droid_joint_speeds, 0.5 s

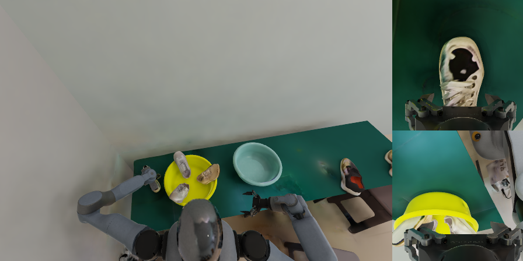R joints -147 33 111 130 -133 13 69, 225 -249 259, 20 72 -66, -95 31 4, 102. L joints 151 24 -90 -103 36 -6 55, 459 389 19, 28 19 -94, -51 86 2, 96. Camera -41 -4 1304, 62 2 -78, 1 -100 -3

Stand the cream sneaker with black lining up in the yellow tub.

[0.00, 0.00, 0.00, 0.00, 0.00, 0.00, 0.00, 0.00, 0.00, 0.00, 0.00, 0.00, -0.01, 0.01, 0.00, 0.57]
